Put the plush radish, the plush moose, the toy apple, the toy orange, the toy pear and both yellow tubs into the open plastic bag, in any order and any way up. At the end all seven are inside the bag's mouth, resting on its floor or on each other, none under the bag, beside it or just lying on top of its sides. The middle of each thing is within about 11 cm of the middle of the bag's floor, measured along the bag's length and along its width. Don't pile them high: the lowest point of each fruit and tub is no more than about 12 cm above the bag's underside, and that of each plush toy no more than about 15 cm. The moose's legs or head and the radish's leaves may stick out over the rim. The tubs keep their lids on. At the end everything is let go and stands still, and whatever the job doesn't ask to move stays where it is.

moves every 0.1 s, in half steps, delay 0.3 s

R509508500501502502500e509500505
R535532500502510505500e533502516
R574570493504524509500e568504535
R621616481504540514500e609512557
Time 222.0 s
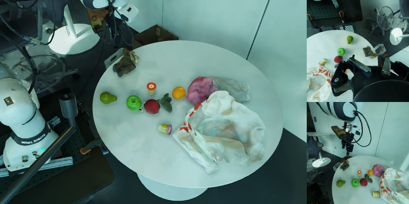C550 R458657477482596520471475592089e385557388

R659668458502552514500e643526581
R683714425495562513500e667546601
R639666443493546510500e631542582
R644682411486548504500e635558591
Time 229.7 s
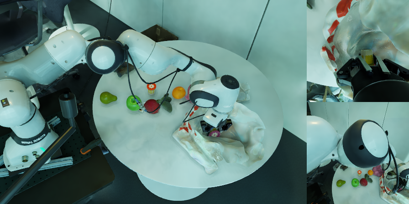C550 R572738406501600500600499505044e460627415

R512520503
R512516503
R512510503
R512506503
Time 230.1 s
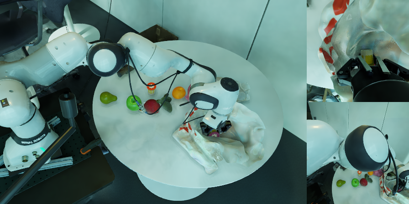C550 R572741406501600500600499505044e460629414

R511502506
R511500506
R509500505
R505502502
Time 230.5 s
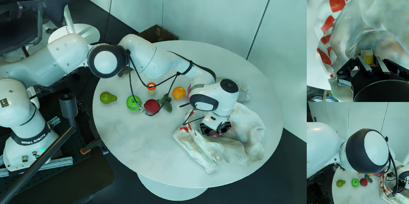C550 R572742406501600500600499505044e461630414

hold
hold
hold
hold
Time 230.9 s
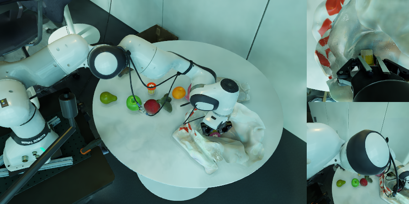C550 R573742406502600501600498504044e461631413

hold
hold
R499498498500500500520
R499498498500500500520
R499498498500500500520
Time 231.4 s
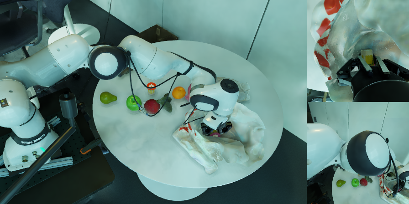C550 R573742406502600501600498503044e461631413

R497498499498500501513
R497470499
R497440499
R485396507499494503500
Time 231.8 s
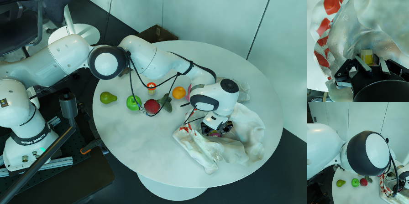C550 R574742406502600501600498503064e461631413

R472360515499488503500
R432360544501476506514
R395372569500464509514
R396418557500470511512
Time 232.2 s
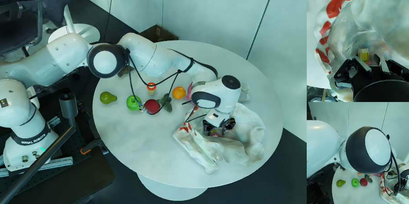C550 R577733407505600500600495505064e459625415

R387450557499468512500
R390472547500466509500
R395480545499464507500
R397482548498460505500
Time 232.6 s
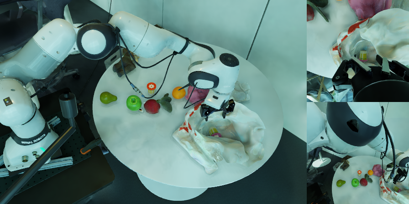C550 R569717417505600500598495519078e453612420

R397482555499458503500
R406484549499460503500
R404488549499458503500
R403492552502456504500
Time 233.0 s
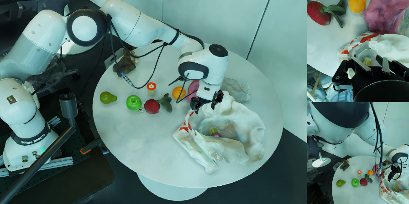C550 R559716426502600500593498536079e446604425

R412494544502462504500
R411496546502460504500
R410496549501456502500
R418498541501460502500
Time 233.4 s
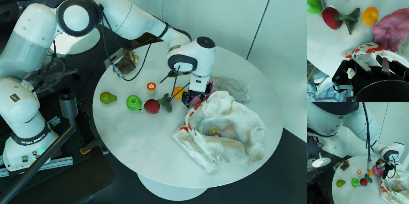C550 R549715436502600500585499553079e440598429

R416500546501460502500
R412502548501458502500
R421502539501462502500
R418504543501460502500
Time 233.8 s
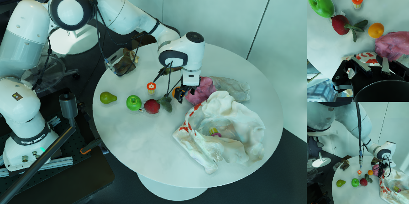C550 R540716444501600500574499568079e435594431

R415504545501458502500
R419504540501460502500
R417508544501460502500
R415510545501460502500
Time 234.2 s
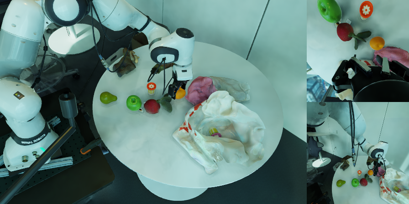C550 R531718453501600500560499580079e430591433

R415512545499460503500
R413516545499462503500
R414518547499464503500
R417518544501466502500
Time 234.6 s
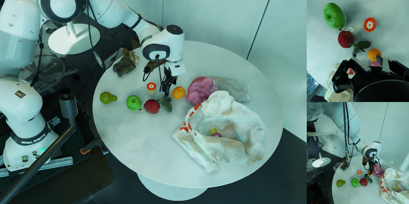C550 R522720462501600500544499590079e427589434

R431514531500472500500
R439514521500476500500
R447514513498482501500
R453514508499484503500
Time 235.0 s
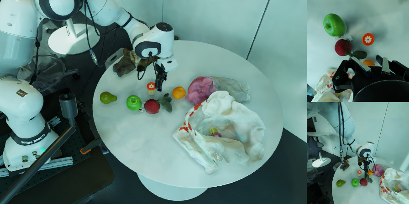C550 R512724472500600500530499595079e423588436

R459514505498486501500
R466514502498488501500
R469512499498490501500
R472512495498490501500
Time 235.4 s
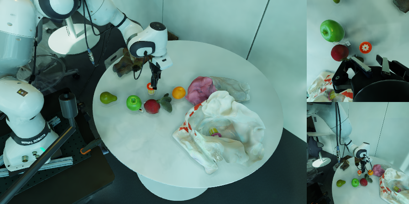C550 R506726477500600501524499597079e422588438

R475512494498492501500
R477514493497492499500
R477514493497492499500
R481514491497492499500
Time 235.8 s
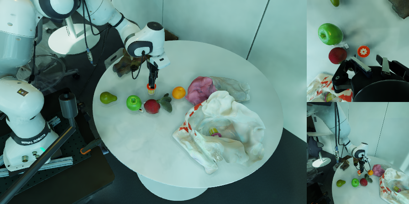C550 R503728479499600501521499598079e421589438

R484512488497494499500
R489510485497494499500
R490508483
R490506483
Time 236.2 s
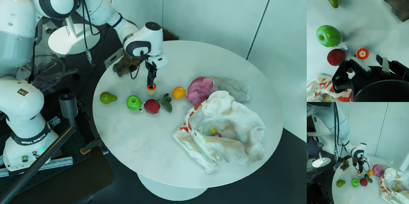C550 R502729481500600501520499598079e420589439

R490506483
R491506484
R493502490
R497498493
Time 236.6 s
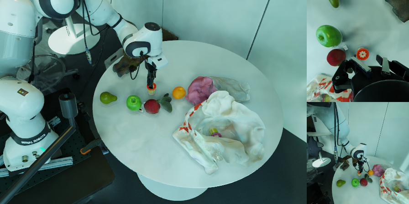C550 R501729480500600501518499598079e420589439

R498496496
R500494500
R500496500
R500496500
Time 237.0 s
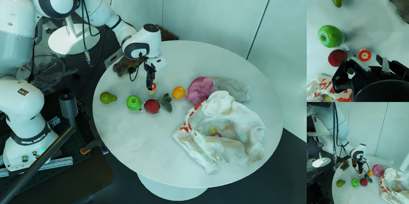C550 R501730479500600500517500599079e420589439

R498496501
R499496503
R497496503
R496498502
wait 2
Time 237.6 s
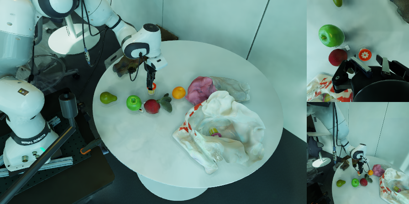C550 R501730479501600500517500599079e420589439

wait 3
R496514500
R495528498
R495540498
R502548499
R509550500
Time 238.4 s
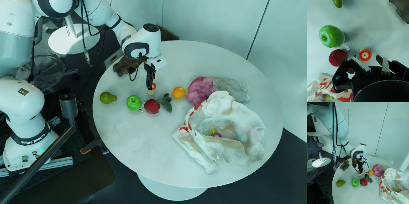C550 R500730478500600500517500598079e420589439

R513548501
R516536502
R517524503
R518516505
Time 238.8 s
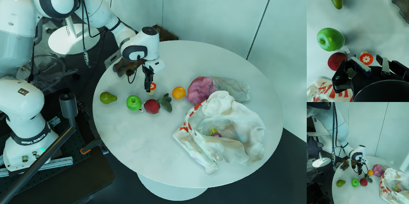C550 R498735478499600500517500598079e420590440

R518512507
R518510507502500499460
R518510507502500499460
R518510505502500499460
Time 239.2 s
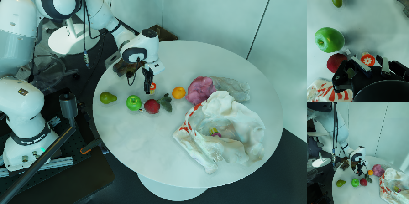C550 R498736477499600499517501598079e421591441

R512510503500500500460
R508510503499500498460
R503508501498500501460
R497480499498500501460
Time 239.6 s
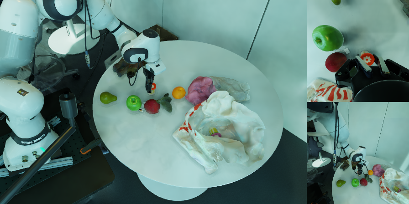C550 R500736478500600501517499598052e422592441

R497450497498500501460
R504404489497496499490
R510360483497492499490
R526338460497486499490
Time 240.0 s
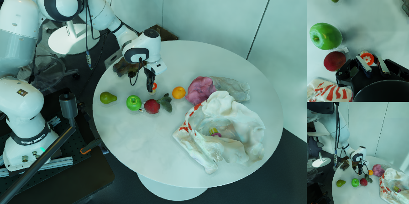C550 R501736479500600501517499599052e421591440

R537332440498480501490
R554352415498474501490
R564376399498468501490
R562408402497468499490
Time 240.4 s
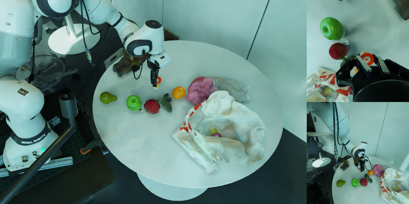C550 R509719477504600501511499599052e420585435

R558430413496470500490
R551442427496472500490
R532456449495478502490
R534460450496478500490
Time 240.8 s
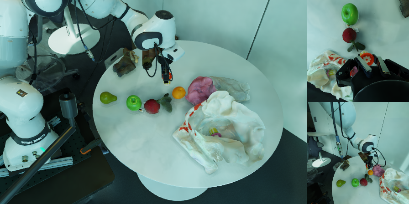C550 R521705464507600502496498600052e421579427

R540460447496476500490
R550458440495472498490
R540464447496478500490
R544468446494476501490
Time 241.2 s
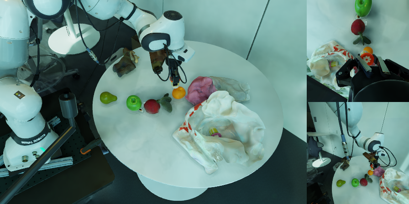C550 R529701457509600502485499599052e424579424

R548472446494474501490
R558474443493472499490
R547480453494478501490
R550484449494478501490
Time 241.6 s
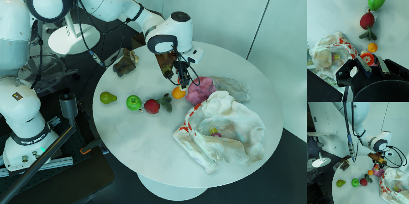C550 R538697448512599503473501596052e427579421

R554486450493476499490
R562484444493472499490
R549486454494476501490
R553488452496478500490
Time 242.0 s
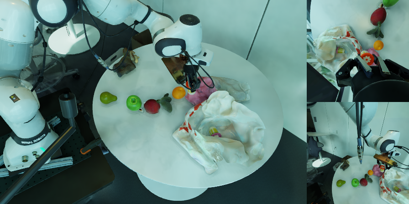C550 R547695440514599503462503593052e432581418

R558490452496476500490
R565492449495474498490
R552492459496478500490
R554498459496480500490
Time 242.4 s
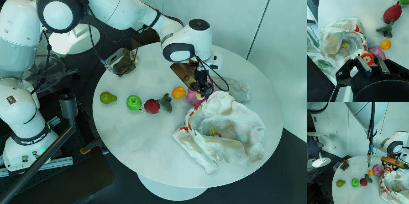C550 R556695432517599502452506587052e437584416

R558502459496478500490
R565504454497476499490
R554502463498482501490
R556510460498482501490
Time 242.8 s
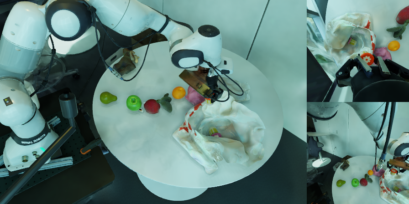C550 R565696424519598501443510581052e442589413

R560516462497482499490
R565522460497480499490
R554518469497484499490
R551530471497484499490
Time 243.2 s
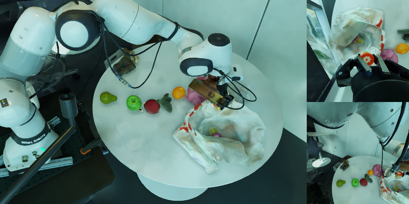C550 R574699416521598502435512575052e449595410

R547542477497484499490
R549554476497484499490
R541542484497486499490
R532552492497490499490
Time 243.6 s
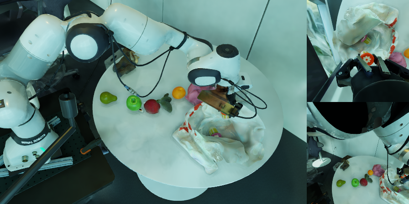C550 R581705410522598502430514570052e454602407

R523562503499494498490
R517570508
R517558510
R517552508
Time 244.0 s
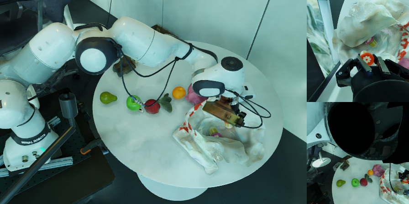C550 R585715406521598503427514566052e459611404

R517540508
R515532509
R512524508
R512518508
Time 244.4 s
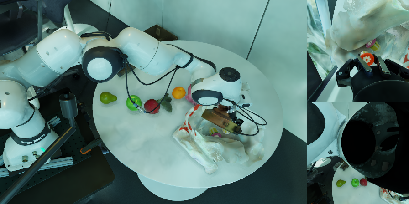C550 R585726406521598503426514566052e461618404

R512512508
R513506510
R511504510
R511504510
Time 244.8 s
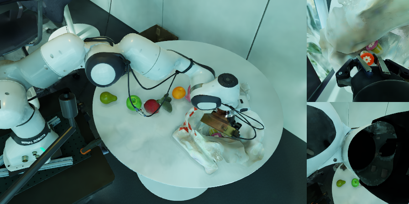C550 R585732406521598503426514566052e462622404

R510504509
R510502509
R508500508
R506500508
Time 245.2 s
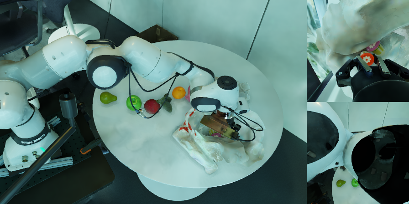C550 R586734406521598503426514566052e463624404

R505500506
R505500506
R503500507
R503500507
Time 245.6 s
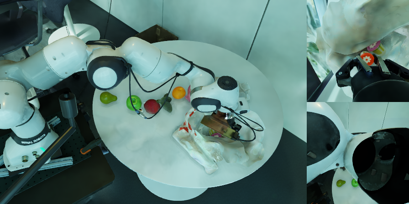C550 R586734406522598503426514566052e463625403

R502500505
R500500504
hold
hold
hold
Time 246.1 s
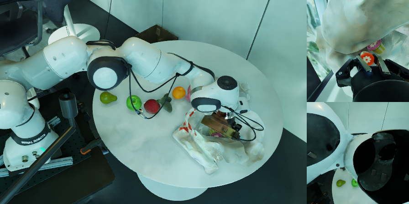C550 R587734407522597503426515566052e463625404

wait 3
R497500499498500501520
R497500499498500501520
R499500498498500501520
R498498496498500501513
R493464494
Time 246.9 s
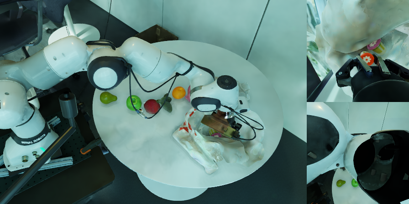C550 R587735408523597503426515565058e463625404

R486434493
R446410507501506502500
R402396522502510505500
R376410531503512507517
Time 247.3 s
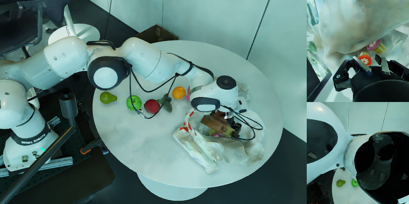C550 R587734407523597502426516565072e462623405

R363428537505516506517
R360448534505516506515
R381466522505516506505
R384472519503516507500
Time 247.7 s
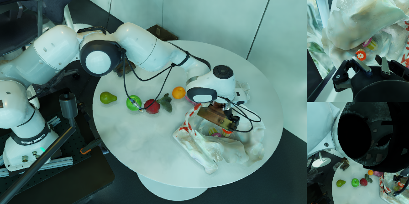C550 R579722411522597502427516567084e457610408

R386474520505518506500
R384472525505518506500
R401474524504516505500
R399474528504516505500
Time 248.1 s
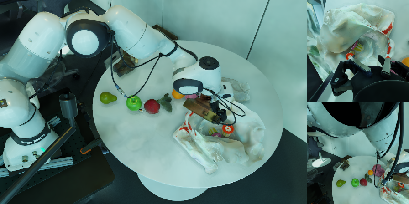C550 R565720416520598501431513571088e450598412

R397474529504518505500
R389476530504520505500
R404476525506516504500
R400478527506518504500
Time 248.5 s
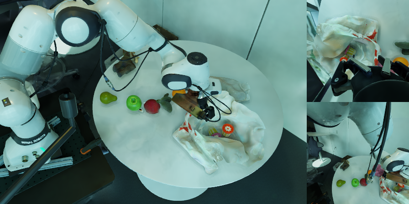C550 R553719420518598501436511576088e443591415

R399478528506520504500
R390480529504522505500
R407480526504518505500
R404480530504518505500
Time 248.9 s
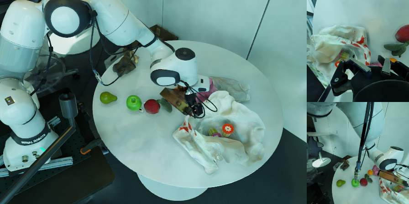C550 R541718424516599501441509581088e437585417

R401482529504518505500
R395482529504520505500
R408484525504516505500
R407484526504518505500
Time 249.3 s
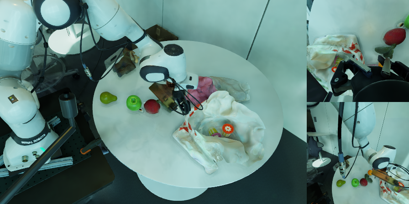C550 R529718429513599500448507585088e431580418

R405484527504518505500
R397484529504520505500
R410484525503516503500
R407484526503516503500
